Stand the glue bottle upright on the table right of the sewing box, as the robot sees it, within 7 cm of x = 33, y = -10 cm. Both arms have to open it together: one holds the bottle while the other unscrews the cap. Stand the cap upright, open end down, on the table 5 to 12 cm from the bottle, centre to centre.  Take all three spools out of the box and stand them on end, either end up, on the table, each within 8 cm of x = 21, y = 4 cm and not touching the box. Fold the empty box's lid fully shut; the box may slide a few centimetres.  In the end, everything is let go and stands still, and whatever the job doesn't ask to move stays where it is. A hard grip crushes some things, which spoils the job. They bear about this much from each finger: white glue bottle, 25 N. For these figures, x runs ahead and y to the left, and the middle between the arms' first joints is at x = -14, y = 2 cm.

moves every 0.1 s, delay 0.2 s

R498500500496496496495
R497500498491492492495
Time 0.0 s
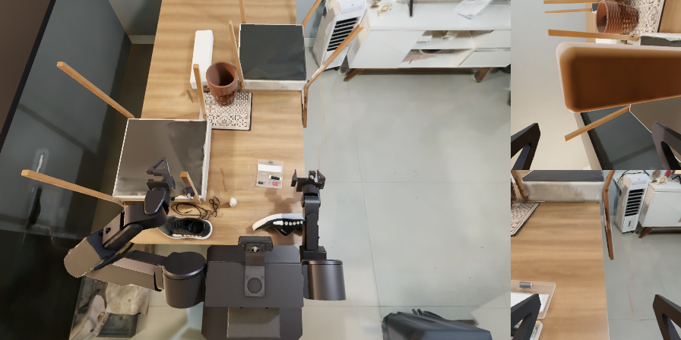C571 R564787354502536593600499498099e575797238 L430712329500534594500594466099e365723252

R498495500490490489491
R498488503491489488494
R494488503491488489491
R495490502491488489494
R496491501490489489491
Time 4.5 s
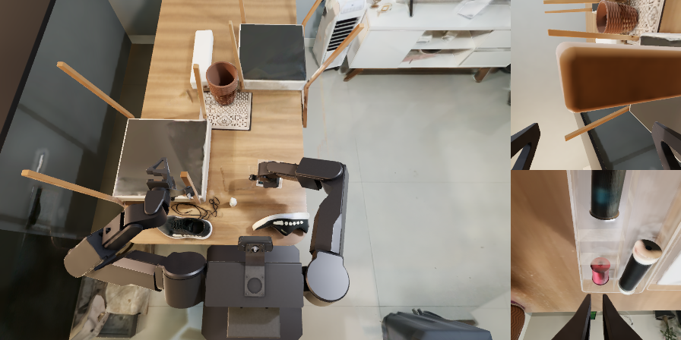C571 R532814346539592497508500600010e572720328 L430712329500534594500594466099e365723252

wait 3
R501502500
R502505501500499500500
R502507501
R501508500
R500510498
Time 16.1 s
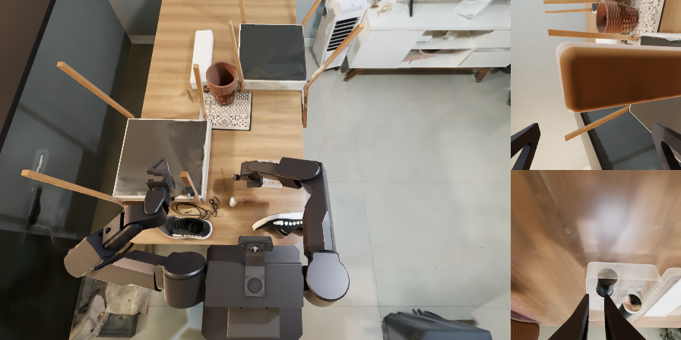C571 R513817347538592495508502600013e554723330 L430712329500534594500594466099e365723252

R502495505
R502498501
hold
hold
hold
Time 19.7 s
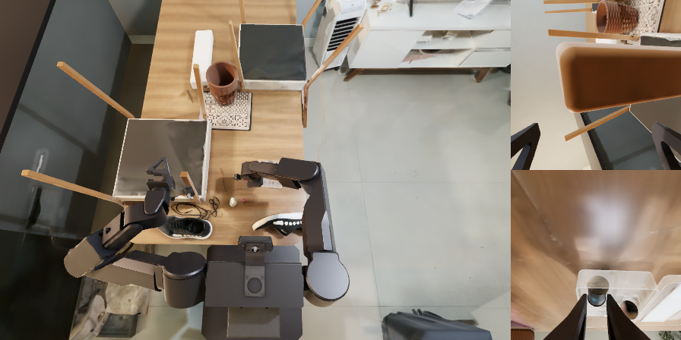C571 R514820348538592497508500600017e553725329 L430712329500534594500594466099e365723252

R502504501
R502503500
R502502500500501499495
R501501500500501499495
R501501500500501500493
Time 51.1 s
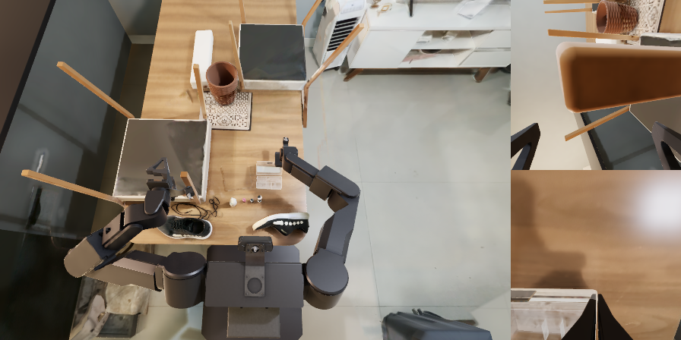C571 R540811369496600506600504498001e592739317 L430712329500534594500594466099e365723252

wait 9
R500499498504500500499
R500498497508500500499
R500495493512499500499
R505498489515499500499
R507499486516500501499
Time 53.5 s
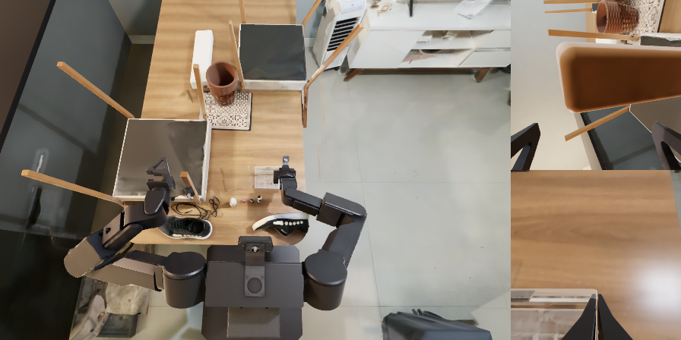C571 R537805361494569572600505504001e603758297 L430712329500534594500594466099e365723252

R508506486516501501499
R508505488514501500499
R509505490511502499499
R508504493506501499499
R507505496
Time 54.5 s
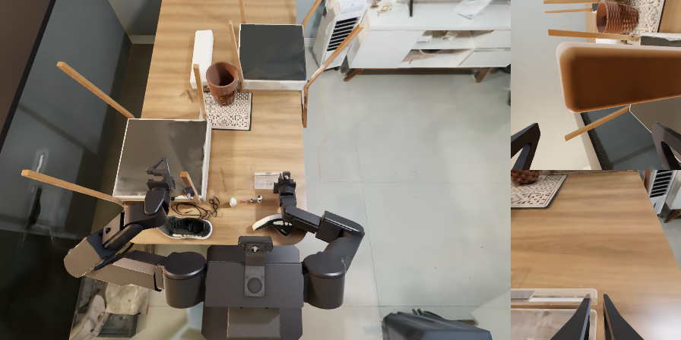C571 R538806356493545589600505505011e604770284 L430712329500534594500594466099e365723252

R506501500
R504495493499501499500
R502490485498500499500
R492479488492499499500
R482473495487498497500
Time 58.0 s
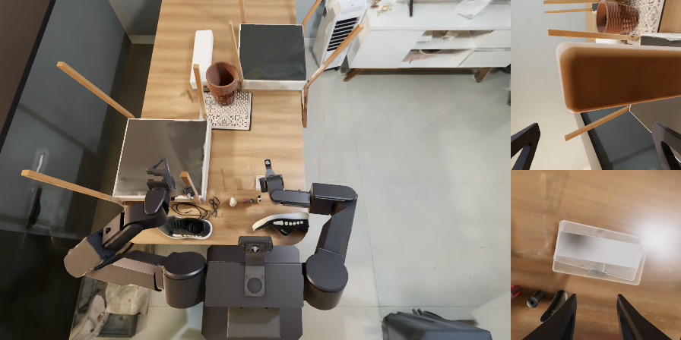C571 R518796339497597523596497526040e588744316 L430712329500534594500594466099e365723252

R460489483494487498500e461472522
R474489494499491497500
R474491494499492498500
R471497490497491497500
R461496485495489498500
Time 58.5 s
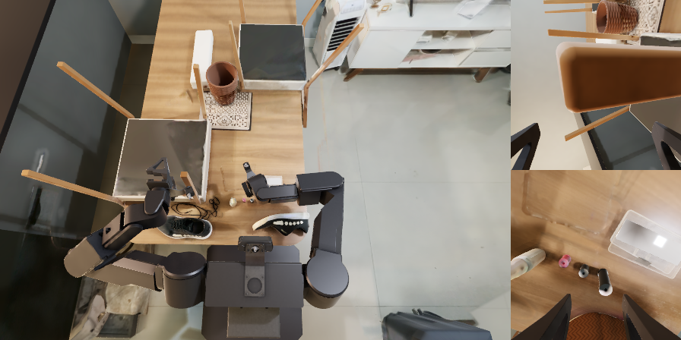C571 R503791332496599514590497543044e574734325 L430712329500534594500594466099e365723252

R471495491497493499500e468478511
R477495494498494498500e471474510
R479492499501493496500
R473494494499493498500
R476498490498493498500
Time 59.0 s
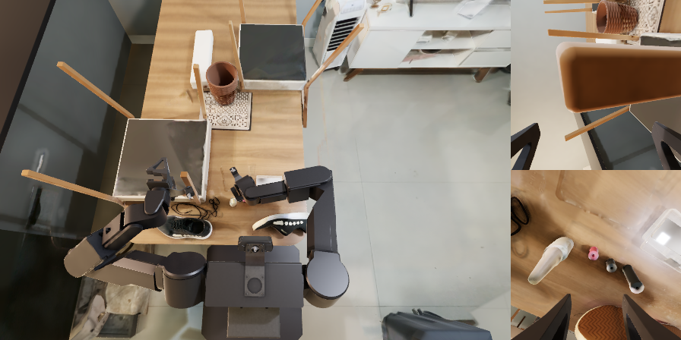C571 R490790327497600507584499554044e562729328 L430712329500534594500594466099e365723252

R483498495498495498500e477480504
R489498497499497498500e482477505
R490494504503497498500
R490498501501497499500
R491502497499497498500
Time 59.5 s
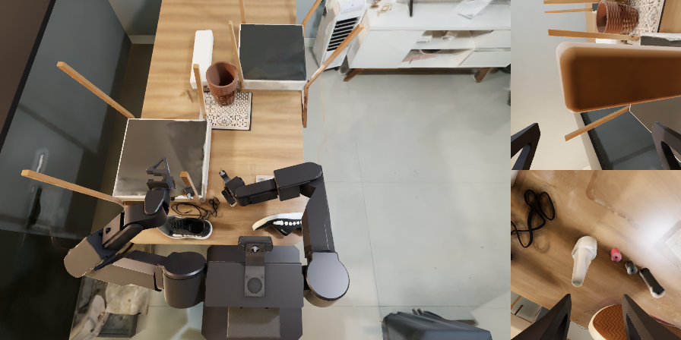C571 R483790324498600502580500559044e553725329 L430712329500534594500594466099e365723252

R491502496499497498500e485489501
R491502495499497499500e485488501
R491499499501497499500
R493497501
R495498501
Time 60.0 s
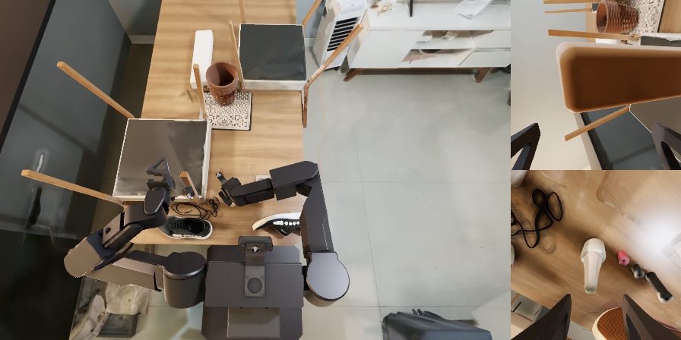C571 R480792322498600500578502562044e550724329 L430712329500534594500594466099e365723252

R496498500
R497498500
R497498500
R497497499
R497497500
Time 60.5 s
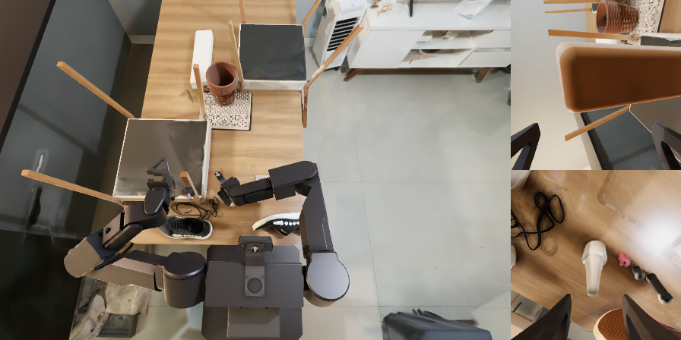C571 R480792322499600500578501562044e549723329 L430712329500534594500594466099e365723252

R499498501
hold
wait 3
R499508500
R499517499
R500525497
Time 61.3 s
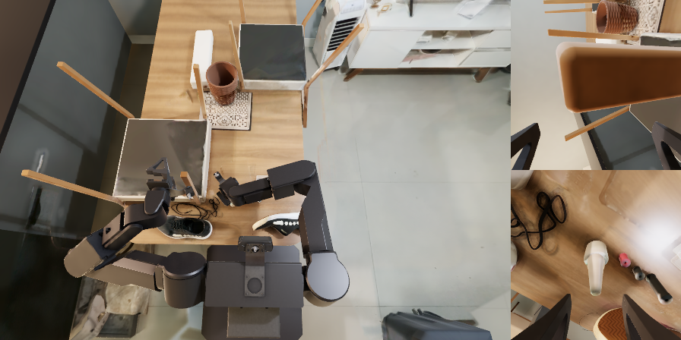C571 R479792322499600501578500563044e548723329 L430712329500534594500594466099e365723252

R500528494
R500526493
R499520496
R499516497
R499515496
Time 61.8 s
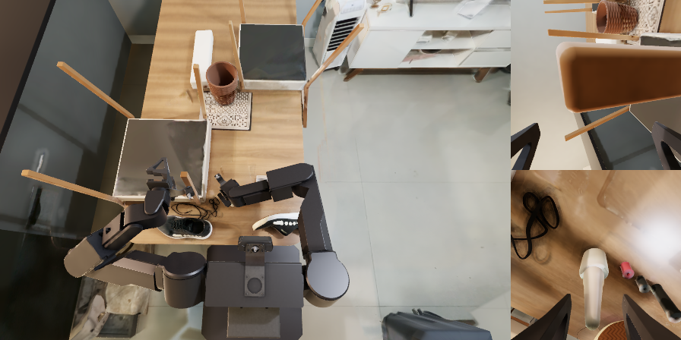C571 R479800323500600501578500563044e547727329 L430712329500534594500594466099e365723252

R499514495
R499512495
R499512495
R499513495
R499512495
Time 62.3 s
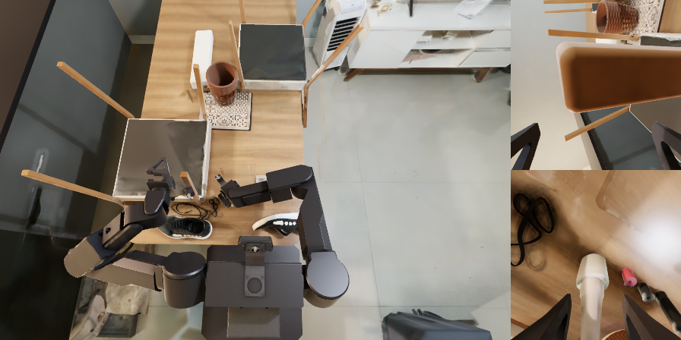C571 R479804323500600501578500562044e547730328 L430712329500534594500594466099e365723252

R499509494499499500495
R499505495500499500495
R499504495500499500492
R499504495499499500492
R499504496499499500492
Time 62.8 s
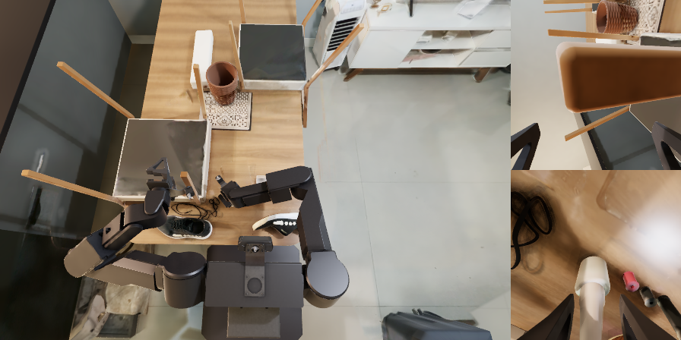C571 R479806323500600501578499563037e547731327 L430712329500534594500594466099e365723252

R499504496499500500492
R499503497500500500492
R500501499500500500492
R500500500500500500492
R500500500500500500495
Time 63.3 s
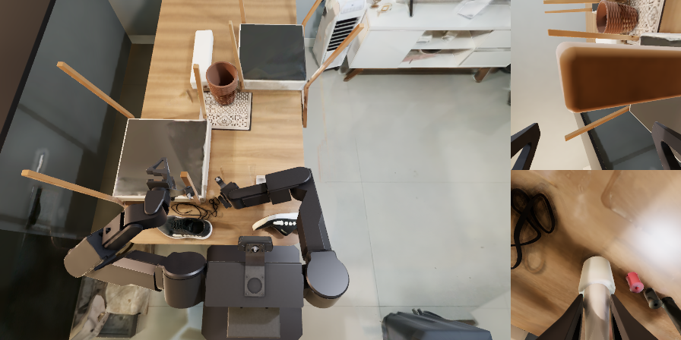C571 R479807322500600501577500563023e546732327 L430712329500534594500594466099e365723252

R500500500500500500495
R501500500500500500506
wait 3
R500495501 L498509493499501498491
R501489503 L497518487498502496491
R503481504501501502500 L494530479496502496478
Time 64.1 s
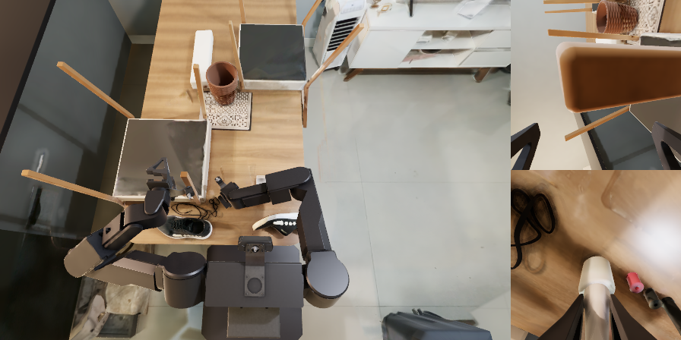C571 R479807322500600500577500563022e547732327 L430712329503533594502594467096e366727249

R505474504501501503500 L496529476497503494484
R505470506502500504500 L497528478498503492492
R509469510503501505500 L499528478497503491485
R511468507502502505500 L499528477497503491484
R511468504502501505500 L499529478496503491491
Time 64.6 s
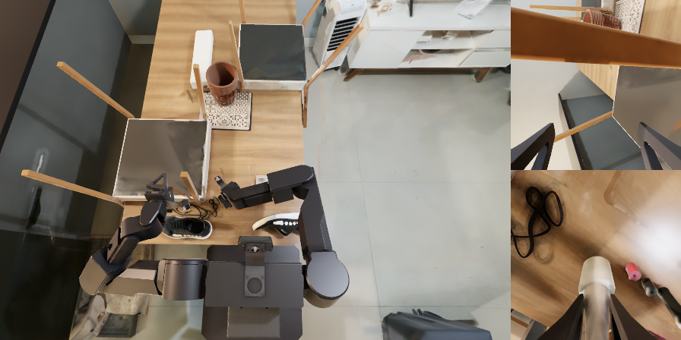C571 R480800321496600501577502564022e550729328 L427726319510538592508592461066e372745234

R512464504502501506500 L508526478495504488495
R515461503502502507500 L516525479493505486495e529533477
R512469504502501506500 L513518485495504490500e522524486
R515470504502501508500 L518512489495504489500
R520468503503502510500 L526512487493506486500
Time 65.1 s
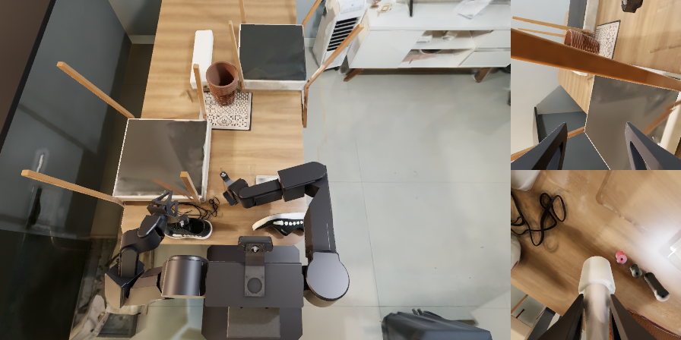C571 R485786321487599504578507562022e561724329 L432738309526543587521585452051e384762223

R518474503502502508500 L521511489495505491500e510509495
R521477502503502510500 L525513490495506490500
R524475503505502514500 L532513490494507487500
R524481502503502511500 L527510492495506490500
R525490500501503510500e543516483 L528512494495506491500
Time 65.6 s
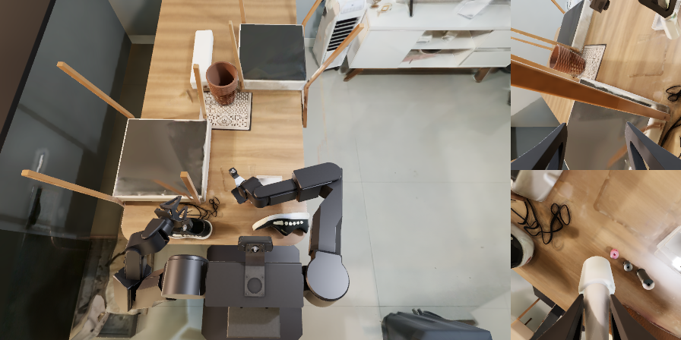C571 R492775323471595511578517561022e576724326 L442743306540544580532575442051e389768220

R519488498503502513500 L532515496494506490500
R526488499503503513500 L535515496495507488500e528528510
R527491502503503510500 L533513502497505490500e534533515
R520489502503503510500 L533513509498504491500
R520490501503503510500 L534517511497504492500
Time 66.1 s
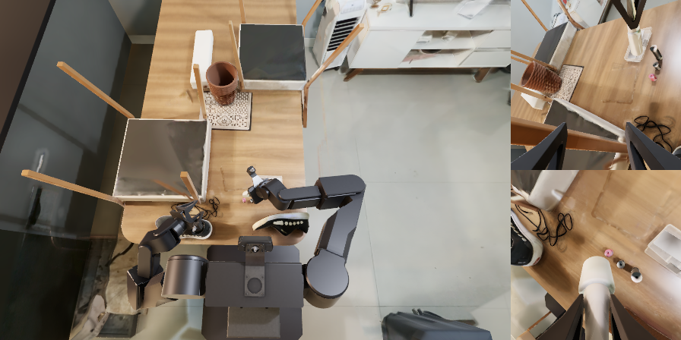C571 R503771323455588515576529559022e596731317 L456750304554544572537564433051e398776222

R515493500501502506500 L521511507497503493500
R509496500 L520511509498502494500
R501495500 L523516514498502495500
R500496499 L533517516497503492500
R501496499 L522510511498502494500e537518511
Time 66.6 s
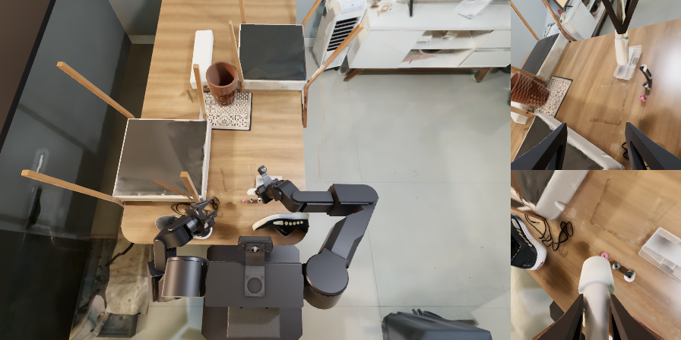C571 R508770324449584519575533557022e606734311 L468758308561542568539558429051e412787227

R501496499 L521511510498503494500e537516509
R500497500 L525515514498502494500
R501498501 L529519518496502493500
R501498501 L522510511498502494500
L519510511498502495500
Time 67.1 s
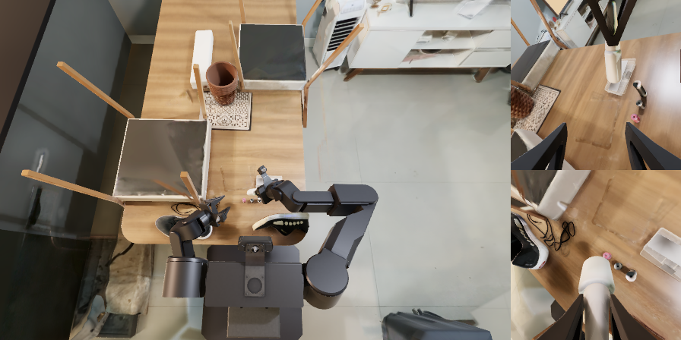C571 R507769323448583519574534558022e606734311 L480766313566539564540553425051e430795230

L520512511498502495500
L523512512497502494500
L520509511498501495500e508502504
L515507509499501497500e494499503
L512508502499503499500
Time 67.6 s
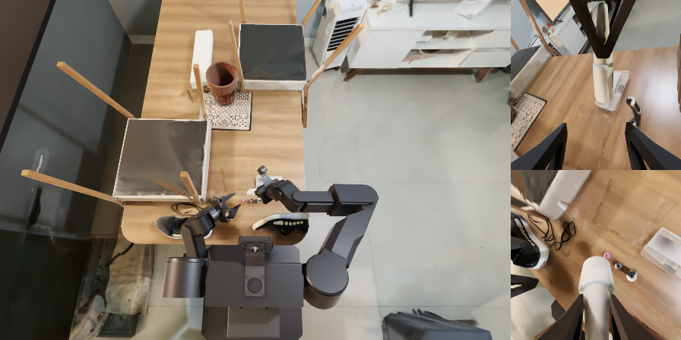C571 R508769323448583519574534557022e606734311 L489771318570536562544547424051e443798232

L507509503
L507508504498501499500e494499501
L508506503498501498500e492499501
L509508500498503499500
L504509503
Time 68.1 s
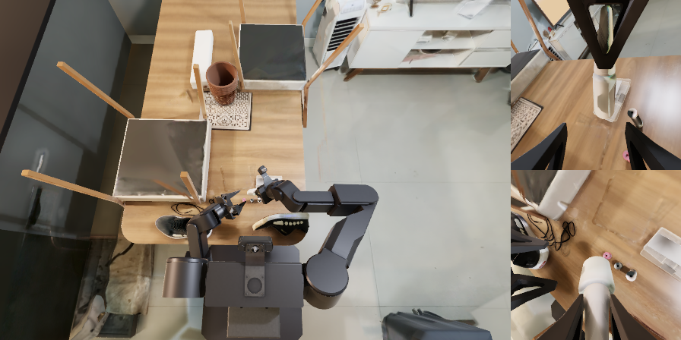C571 R508769323448583519575534557022e606734310 L494772319573534560543546422051e442798233

L505509503
L504506502
L503503501e494499500
L502502500e494499500
L502503499
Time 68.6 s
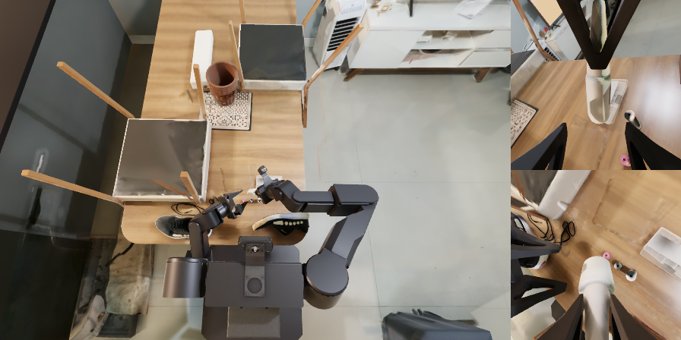C571 R508769323448583519575534557022e606734310 L495774320573534559543544421051e442798233

L499504500
L499503500
L499503500
hold
hold
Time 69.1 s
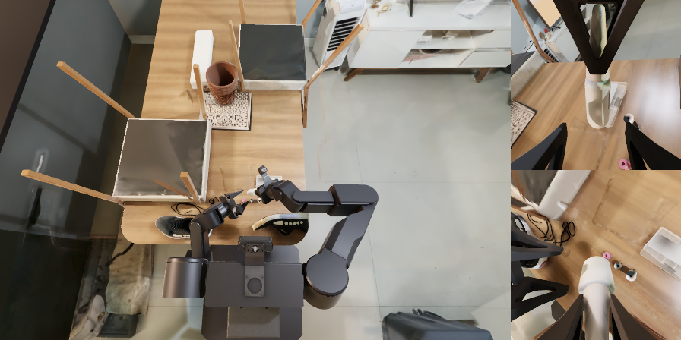C571 R508769323448583519575534557022e606734310 L495775320573534559543544421051e442798233

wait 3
L505504505
L511507510
L515506512
L517501512501500497500
L515498510501500497500e503501510
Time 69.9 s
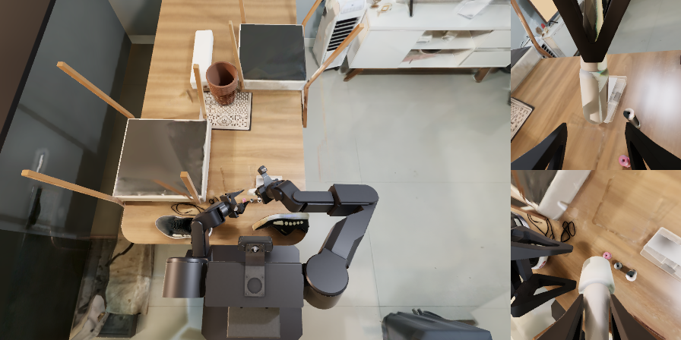C571 R508769323448583519575534557022e606734310 L497779322572537559541545421051e442798234

L512499507500501497500e497500508
L509499505
L504500507
L505500507
L507498507
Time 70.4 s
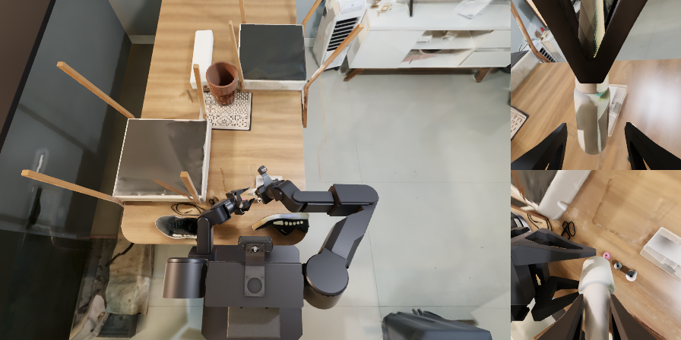C571 R508769323448583519575534557022e606734310 L502780325574535558542543420051e443798237

L508498507e496500508
L506497506e494499507
L504498502501501500495
L499498503501499500495
L500497503501499500492
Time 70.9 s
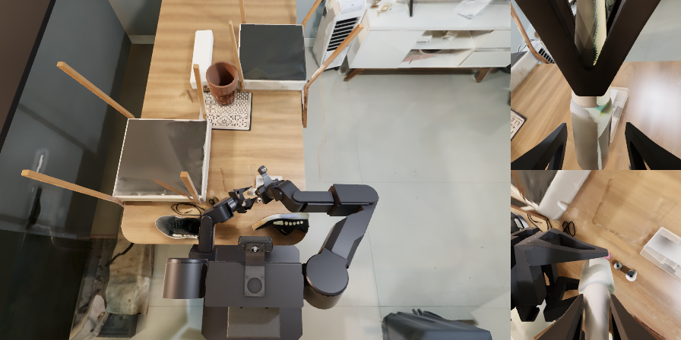C571 R508769323448583519575534557022e606734310 L504781327574535558542543420049e443798239

L500496502501500500492
L501496501501500499492
L500496502501500500492
L500497501501500500492
L500497502501500500492
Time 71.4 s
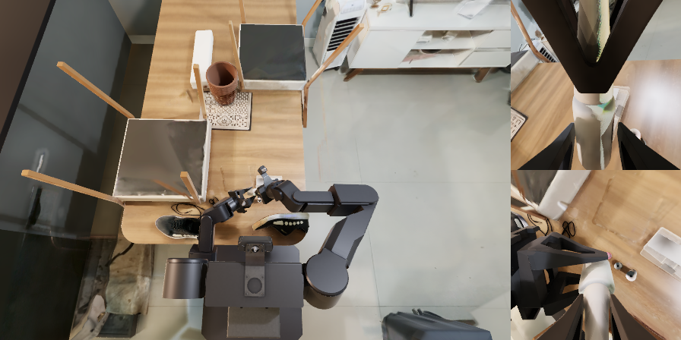C571 R508769323448583519575534557022e606734310 L504781327573535558542544421034e442798239

L501498500500500500492
L500498500500500500492
L500499500500500500492
L500499500500500499495
L500499500500500499495
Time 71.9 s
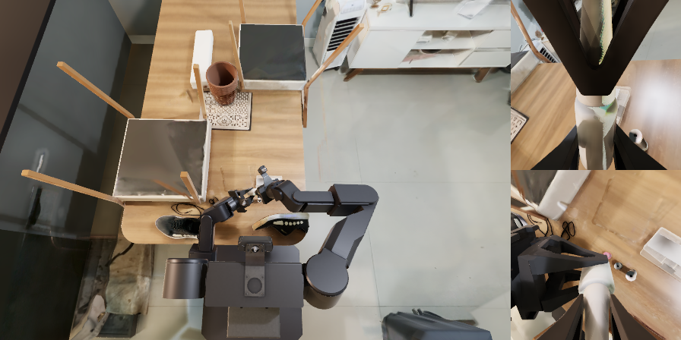C571 R508769323448583519575534557022e606734310 L504781327573535558542544421026e442798239

L500500500500500500506
hold
hold
hold
R500500500506492499500
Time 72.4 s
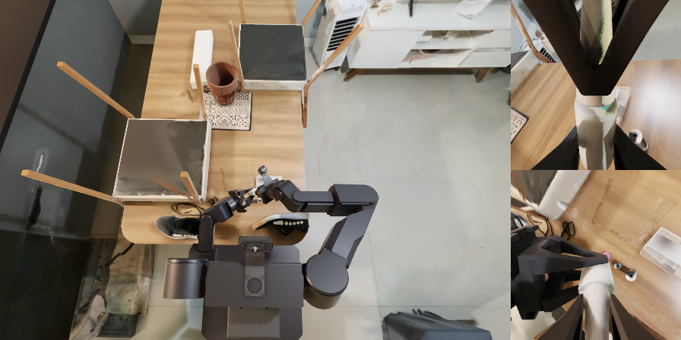C571 R508769323448583519575534557022e607732310 L504781327573535558542544421026e442798239

R500500500511484497500
R500501500513480495500
R500502500513479494500
R500502500514478494500
R500502500515477494500
R500502501516476494500e503488500
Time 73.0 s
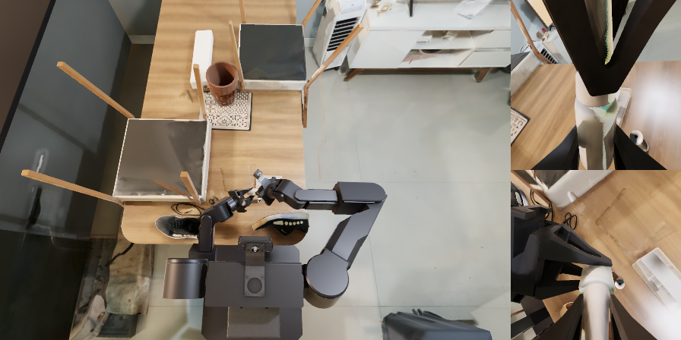C571 R508768323447583518551514585022e609725310 L504780327574534558542544421026e442798239

R500502501516475494500e502489501
R501501500513480495500
R502499500511484496500
R502499501514480496500
R501500501517475494500
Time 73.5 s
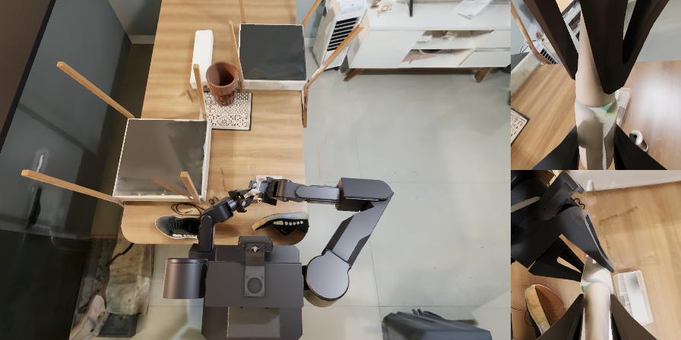C571 R508768322447583518514488598022e611717311 L504780327574534558542544421026e442798239

R500500502518473493500
R499500503518472493500
R499502503519471493500e493489506
R497503502520468493500e490493507
R495503501521465492500
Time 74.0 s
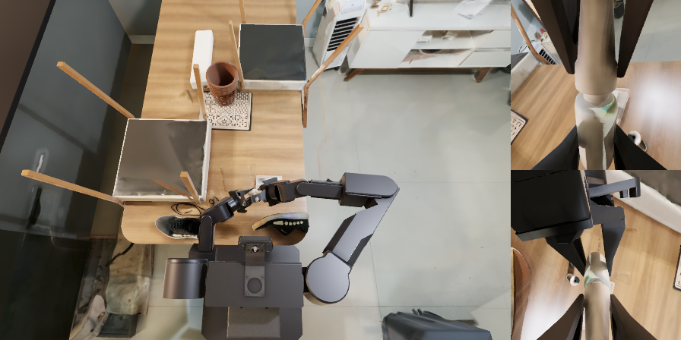C571 R510767322447583519463457582022e610709312 L504781327574535558542544420026e442798239

R495501503524463491500 L500496500
R494500502525462491500 L500496499
R495501499525461491500 L500497500
R496501497522465492500 L501497499
R495501494518468493500e490493506 L501497498
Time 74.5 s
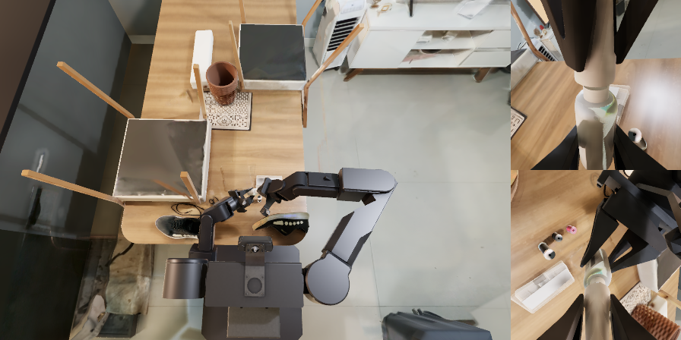C571 R509767324447582520419444516022e606703315 L504782328573536558542543420026e442798239

R496504492515472492500e489490506 L501497499
R496505491513475493500 L501498499
R499501492508484496500
R504497493501495498500
R505495493
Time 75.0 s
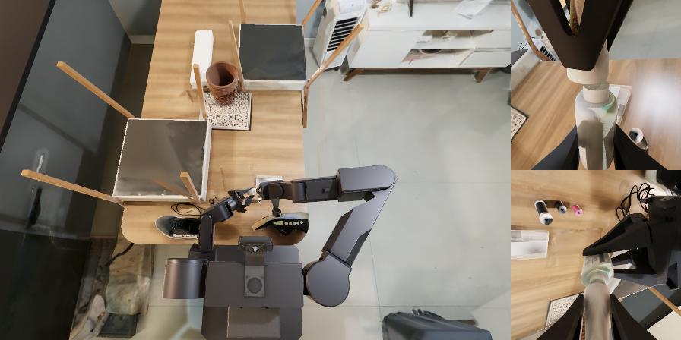C571 R509766324447582521417456465022e604698316 L504781328573535559542544421026e442798239

R507492495
R506495498 L500502500
R503498499 L500502500
R500501499
hold
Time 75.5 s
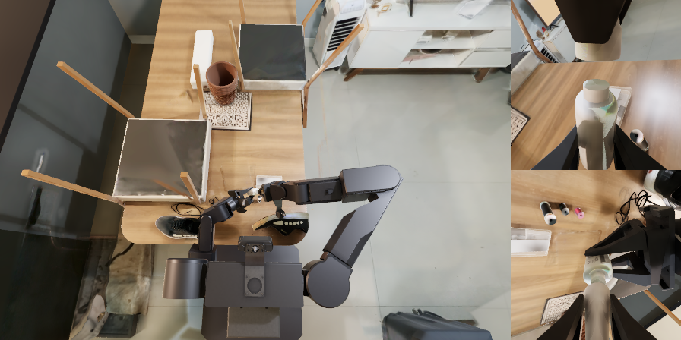C571 R511764322447583519418456465022e605694314 L504780328573535559542544421026e442798239

hold
R507500509499501497500
R513499519498501494500
R519498534499503493500
R523501543499506492500
R525505543498506491500
R522513539499505491500
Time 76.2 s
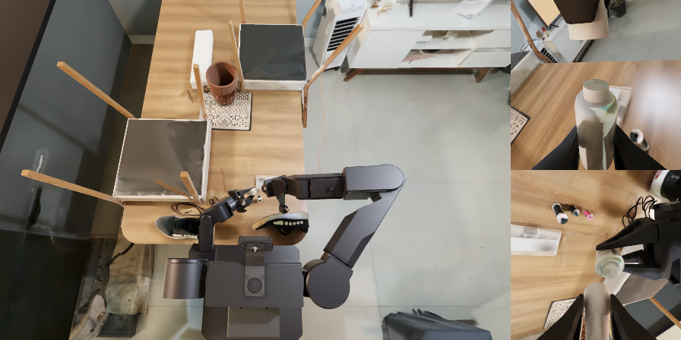C571 R517763328455588513414461467022e606690313 L504780328573535559542544421026e442798239

R520522537499505492500
R517529531497504492500
R510522521498503494500
R506525519499501494500
R506532518497500493500
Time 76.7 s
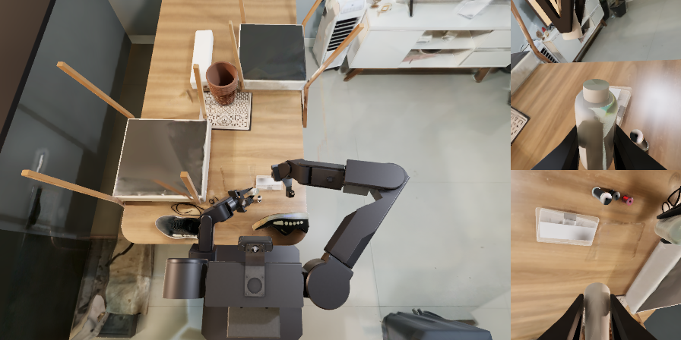C571 R526769344466593514408470475022e604688314 L504780327573535559542544421026e442798239

R511541521496502491500
R508531515497502494500
R507530515497502494500e489520510
R508533518497501493500e487523511
R508540520496502493500
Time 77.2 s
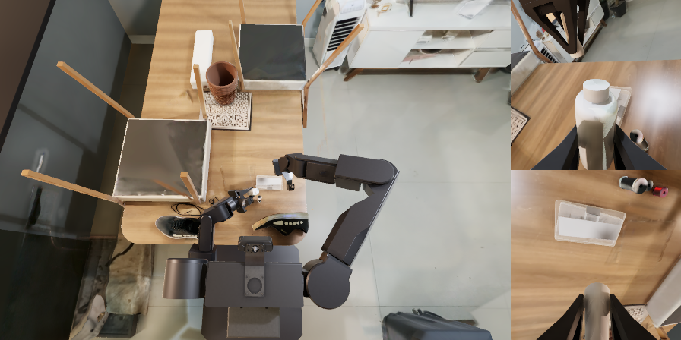C571 R531779351476596511405479476022e598691318 L504780327573535559542544421026e442798239

R505528515498501495500
R507528516498502494500
R509533517497501493500
R510541521497501492500e480530512
R508532514498501494500e488528507
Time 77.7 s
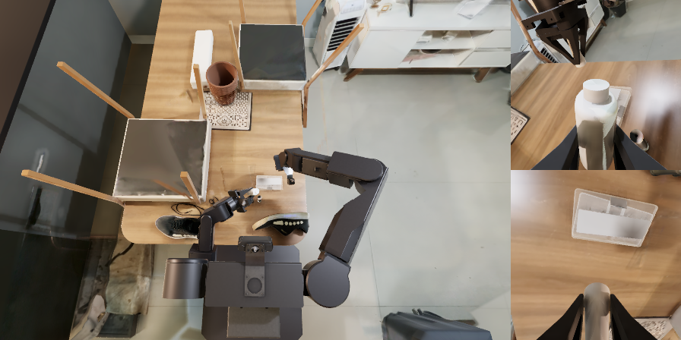C571 R534791360484598507403485479022e593698321 L504780327573535559542544421026e442798239

R507531513497503495500
R505530518498501494500
R507535524498501492500
R508530514498502494500
R510534512498502494500e486531503
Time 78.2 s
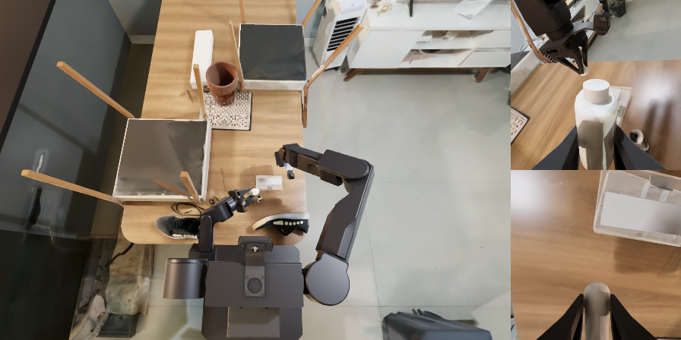C571 R538803368493600503402493482022e587707325 L504780327573535559542544421026e442798239

R509537513498501494500e484535503
R502535508498503497500
R498529502
R497524502
R498523501
